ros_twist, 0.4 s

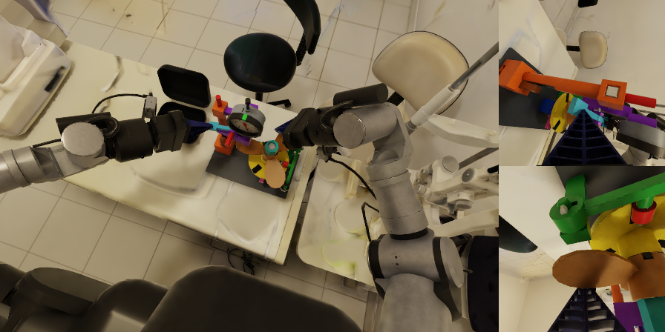R 506 25 142, 18 54 -82, -95 31 0, 0. L 432 197 201, 67 -61 -42, 31 -28 91, 0. Camera 163 0 786, 32 10 -94, 31 -95 0

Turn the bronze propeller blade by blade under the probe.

right_twist: {linear: {x: -0.029, y: -0.078, z: 0.003}, angular: {x: 0.00, y: 0.00, z: 0.00}}
right_gripper: {position: 0.000}
left_twist: {linear: {x: 0.000, y: 0.000, z: 0.000}, angular: {x: 0.00, y: 0.00, z: 0.00}}
left_gripper: {position: 0.000}
